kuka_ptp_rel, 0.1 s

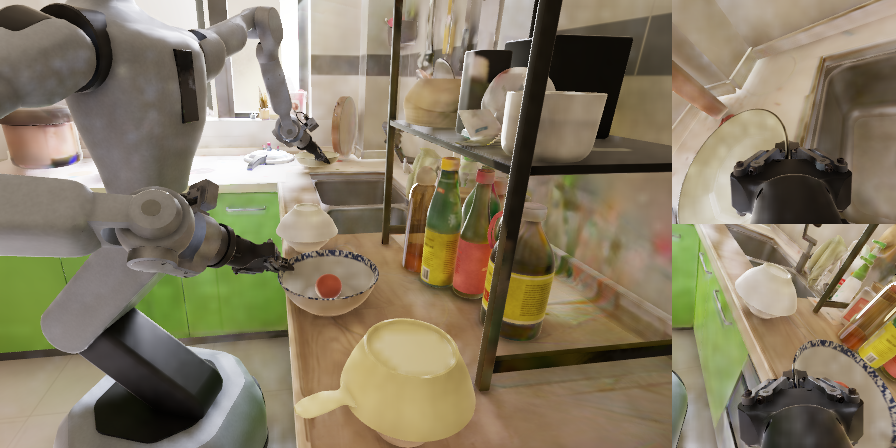R joints -80 30 24 119 8 1 -44, 362 -132 48, 39 75 -54, 89 -14 44, 5. L joints 87 22 28 -88 -125 -28 -19, 220 871 45, 39 72 -58, 57 -68 -47, 6. Camera 573 -773 392, -18 92 -35, 98 19 1

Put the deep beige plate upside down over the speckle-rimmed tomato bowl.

R: PTP_REL {A1 -0.64, A2 -0.17, A3 0.40, A4 0.10, A5 0.04, A6 0.25, A7 0.12}
R: GRIP(0.0)
L: PTP_REL {A1 -0.30, A2 0.57, A3 0.43, A4 -0.23, A5 -0.31, A6 0.01, A7 0.32}
L: GRIP(0.0)
